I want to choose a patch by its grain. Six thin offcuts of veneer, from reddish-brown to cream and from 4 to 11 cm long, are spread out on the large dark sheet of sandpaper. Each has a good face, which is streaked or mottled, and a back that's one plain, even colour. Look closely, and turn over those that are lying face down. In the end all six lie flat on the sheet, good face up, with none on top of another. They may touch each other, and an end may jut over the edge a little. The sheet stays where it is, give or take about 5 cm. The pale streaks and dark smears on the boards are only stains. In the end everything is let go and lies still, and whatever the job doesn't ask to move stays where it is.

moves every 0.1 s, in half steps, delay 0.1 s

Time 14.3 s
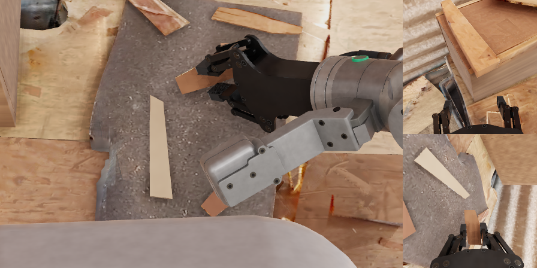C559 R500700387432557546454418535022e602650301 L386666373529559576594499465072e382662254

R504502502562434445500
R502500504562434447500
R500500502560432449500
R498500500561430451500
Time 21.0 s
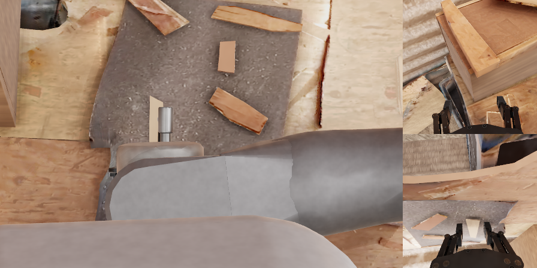C559 R490707364494585552400496495034e571630327 L386666373529559576594499465072e382662254

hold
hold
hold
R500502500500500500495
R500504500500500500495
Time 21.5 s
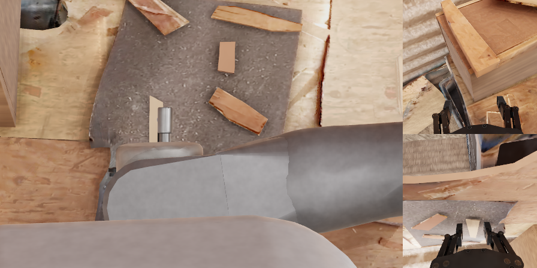C559 R490707364494585552400496495033e570628327 L386666373529559576594499465072e382662254

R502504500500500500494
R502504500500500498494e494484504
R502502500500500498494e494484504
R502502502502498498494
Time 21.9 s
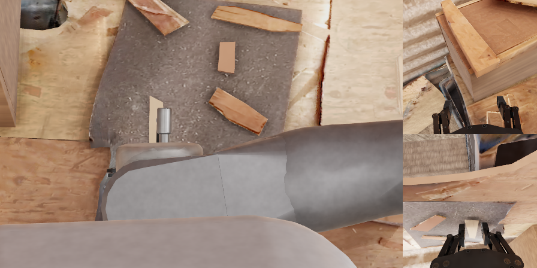C559 R489707364494585552400496495025e570627328 L386666373529559576594499465072e382662254

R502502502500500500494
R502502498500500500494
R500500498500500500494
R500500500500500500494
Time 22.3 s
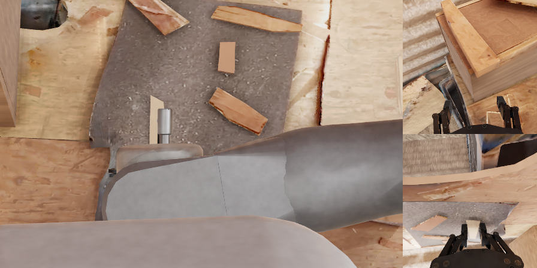C559 R490707364494585552400496495019e570626328 L386666373529559576594499465072e382662254

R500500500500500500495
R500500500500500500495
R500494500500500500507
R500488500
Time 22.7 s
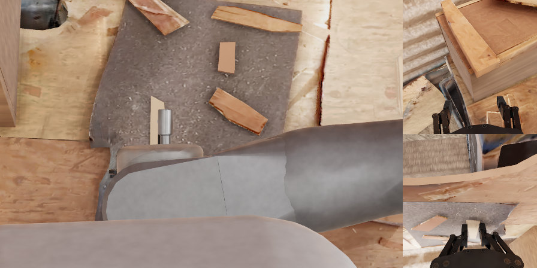C559 R490707364494585552400496495018e569625328 L386666373529559576594499465072e382662254

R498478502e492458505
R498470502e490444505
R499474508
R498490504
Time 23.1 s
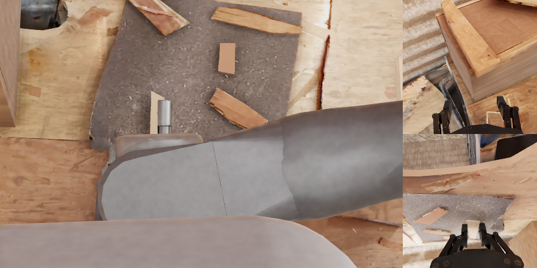C559 R490704364494585552400496495018e569620328 L386666373529559576594499465072e382662254

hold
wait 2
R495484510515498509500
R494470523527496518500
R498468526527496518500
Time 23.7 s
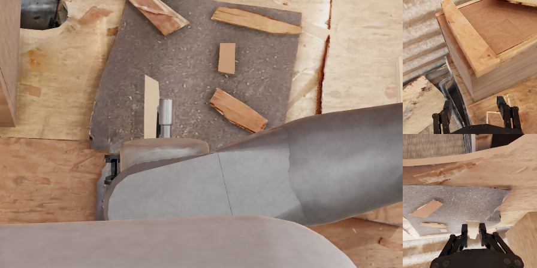C559 R488701366489580559401492493018e570618328 L386666373529559576594499465072e382662254

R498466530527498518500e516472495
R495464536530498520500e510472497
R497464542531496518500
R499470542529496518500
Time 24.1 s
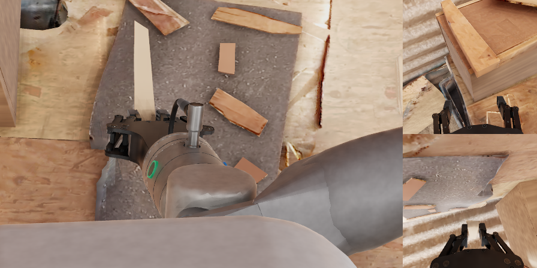C559 R486693373477563574403479487018e573615327 L386666373529559576594499465072e382662254

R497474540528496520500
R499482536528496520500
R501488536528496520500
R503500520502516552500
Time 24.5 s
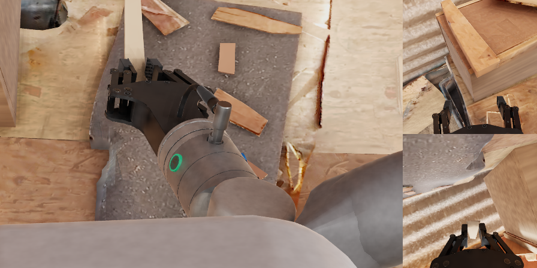C559 R484686382465540585408468477018e577619326 L386666373529559576594499465072e382662254

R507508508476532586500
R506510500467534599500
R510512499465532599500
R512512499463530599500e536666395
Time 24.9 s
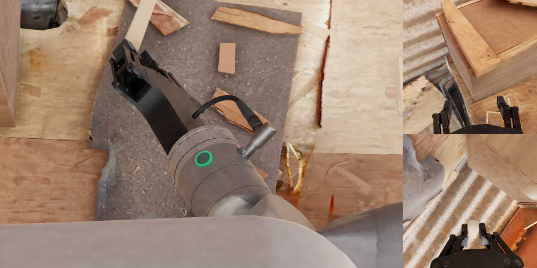C559 R483684383460528587442418500018e584640318 L386666373529559576594499465072e382662254

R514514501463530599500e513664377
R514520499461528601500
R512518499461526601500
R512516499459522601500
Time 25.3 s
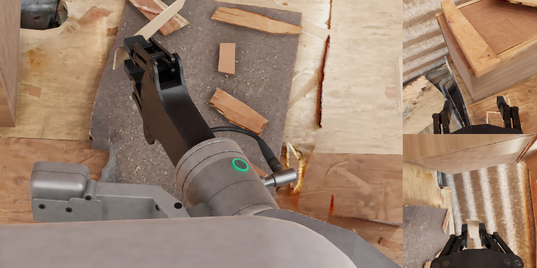C559 R484684383458520589515405528018e586669296 L386666373529559576594499465072e382662254

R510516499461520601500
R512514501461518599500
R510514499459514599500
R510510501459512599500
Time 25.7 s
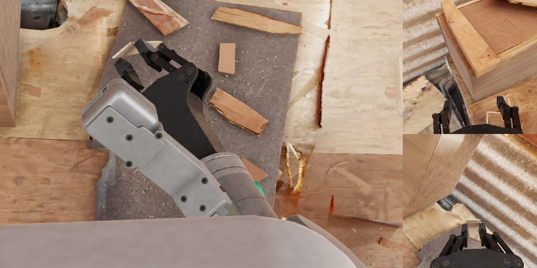C559 R484684383456512589576453545018e576684274 L386666373529559576594499465072e382662254

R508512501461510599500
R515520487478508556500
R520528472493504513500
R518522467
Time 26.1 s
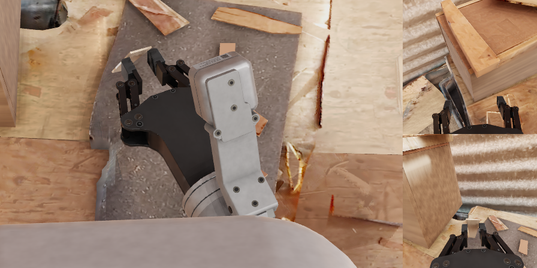C559 R485686382455507589589508544018e567689261 L386666373529559576594499465072e382662254

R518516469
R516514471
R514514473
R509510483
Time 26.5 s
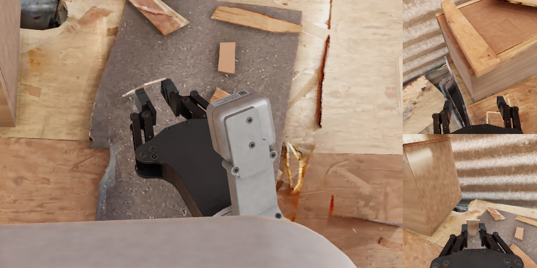C559 R488688376455507589589508544018e570688256 L386666373529559576594499465072e382662254

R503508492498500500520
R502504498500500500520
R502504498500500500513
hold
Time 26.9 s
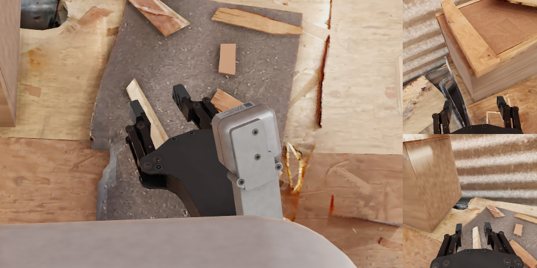C559 R489689374455507589589508544036e571688254 L386666373529559576594499465072e382662254

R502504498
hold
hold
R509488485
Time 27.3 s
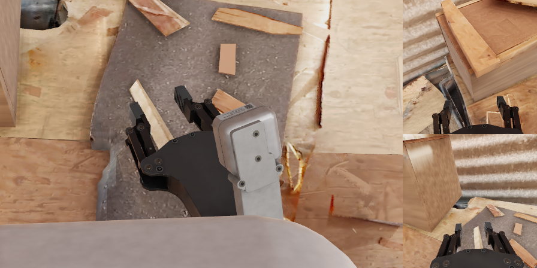C559 R489689374455507589589508544037e572688253 L386666373529559576594499465072e382662254

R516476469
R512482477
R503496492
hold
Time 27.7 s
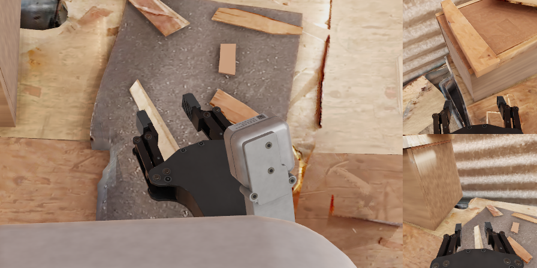C559 R491686370455507589589508544037e574687251 L386666373529559576594499465072e382662254

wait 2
R511512519490512497495
R521524539479520493495
R522524553478522496494
R527526560480524497500
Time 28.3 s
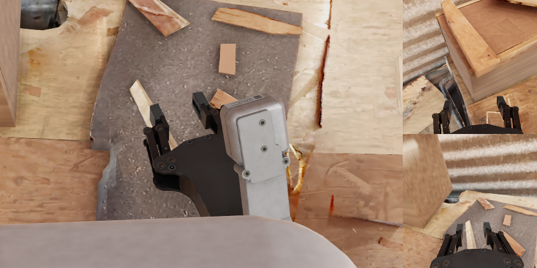C559 R494691375464518592593509535032e569688252 L386666373529559576594499465072e382662254

R515514539490514499500
R515514539490514499500
R524528550482520495500
R515516541488514499500e481500546
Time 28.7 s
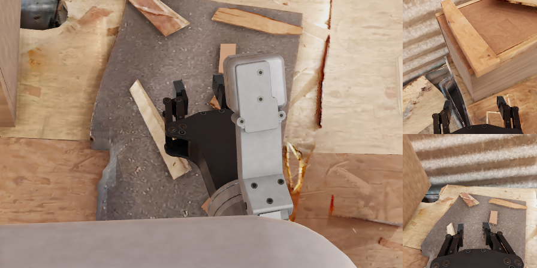C559 R499697384477529593597510521030e561690257 L386666373529559576594499465072e382662254

R513512535490514499500e493498547
R515516537490514495500
R509512535490512497500
R510510525492510499500
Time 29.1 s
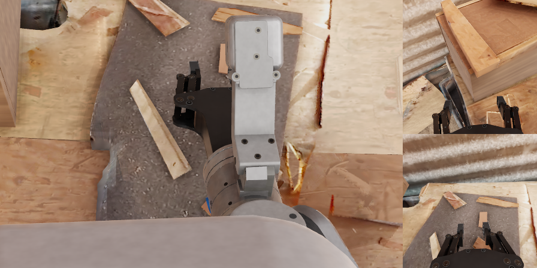C559 R502701391488538592599509509030e556690265 L386666373529559576594499465072e382662254

R508508521494508500500e498496532
R505508518494508498500e507494536
R505502518496508496500
R501502516496506498500
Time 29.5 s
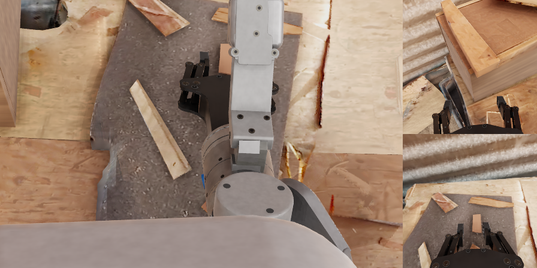C559 R504703395495543590600508502030e554689271 L386666373529559576594499465072e382662254

R503504514496506500500
R505506514496506498500e508492531
R503506514494506498500e513492535
R503498512
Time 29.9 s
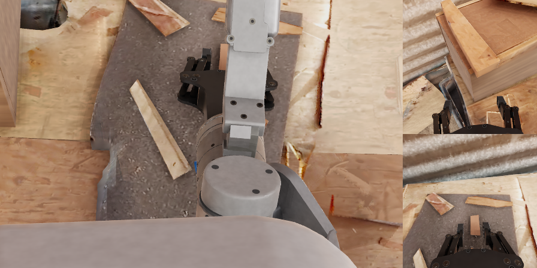C559 R505705397500547588600507497030e553688275 L386666373529559576594499465072e382662254

R498496506
hold
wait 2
R498504502
R498510502
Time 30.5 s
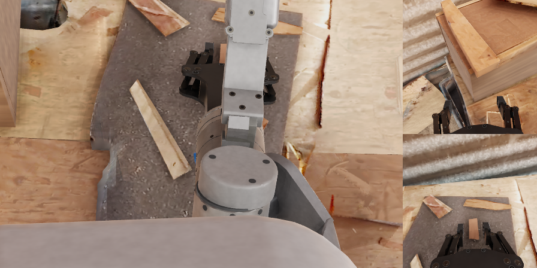C559 R505705398501547588600507496030e554688277 L386666373529559576594499465072e382662254

R498510502502500502500
R500510500e523496512
R502516498e527494514
R504510502
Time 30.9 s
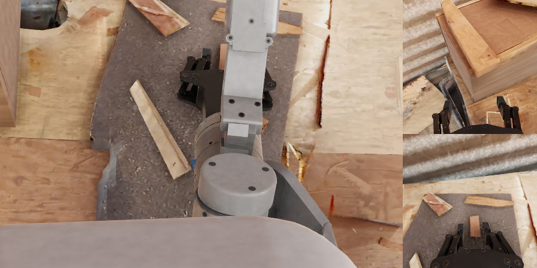C559 R505708398500547588600508496030e556687278 L386666373529559576594499465072e382662254

R500508502
R500510502
R500512500
R500500500
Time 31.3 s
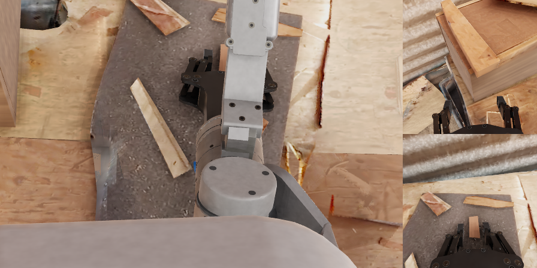C559 R505708399500546589600508496030e557687279 L386666373529559576594499465072e382662254

hold
hold
hold
R500504500502500500495
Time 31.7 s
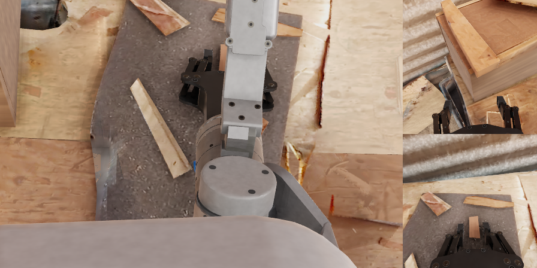C559 R505708399500546589600507496030e557687279 L386666373529559576594499465072e382662254

R500506500502500500495
R500506500500500500494
R500504498498500500494
R500504498498500500494
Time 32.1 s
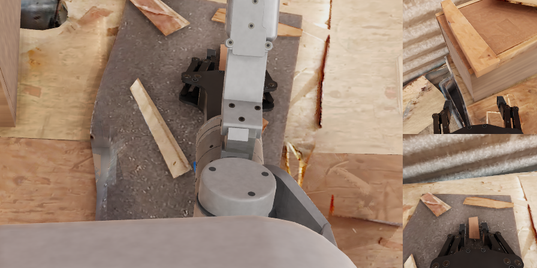C559 R505709399500545589600508496024e557687279 L386666373529559576594499465072e382662254

R498504498500500500494
R498504498500500500494
R498504498500500500494e506498506
R498504498500500500494e508498505
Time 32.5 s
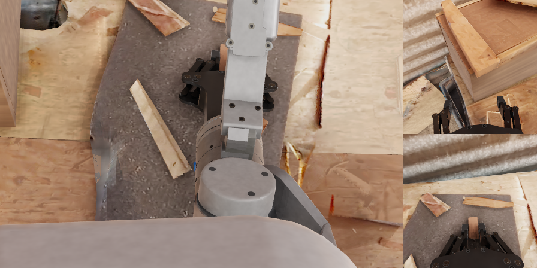C559 R505709399501545589600508495016e557687279 L386666373529559576594499465072e382662254

R500502500500498500494
R500502500500500500495
R502502500500500500495
R502502500500500500507
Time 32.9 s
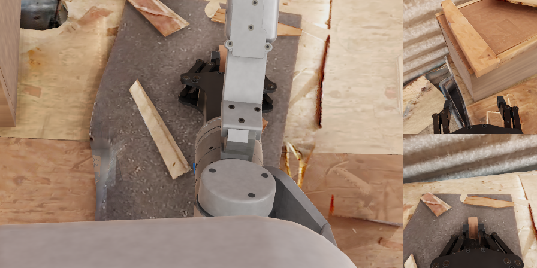C559 R505709399500545589600508496015e558687279 L386666373529559576594499465072e382662254

R500496500
R500490500
R502478500
R502468502
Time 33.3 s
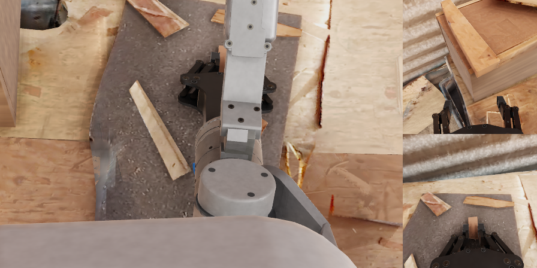C559 R505709399500546589600507496015e558687280 L386666373529559576594499465072e382662254

R502474504
R500484504e509494513
R500490504e509496511
R502486506
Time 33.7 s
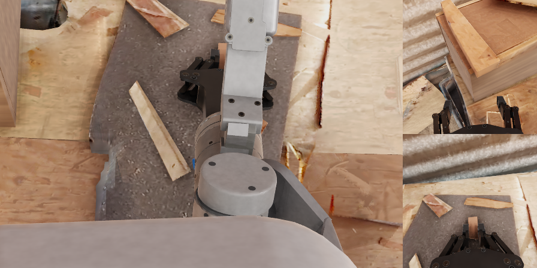C559 R505706398500547588600508496015e559686280 L386666373529559576594499465072e382662254

R502488504
R502490504
R500494504
R500494502
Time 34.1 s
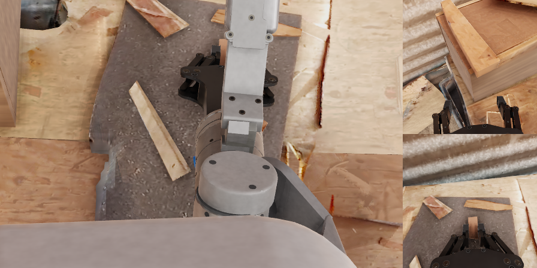C559 R505705399500546589600508496015e560686281 L386666373529559576594499465072e382662254

hold
hold
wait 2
R499494508488490505500
R495486516479482510500
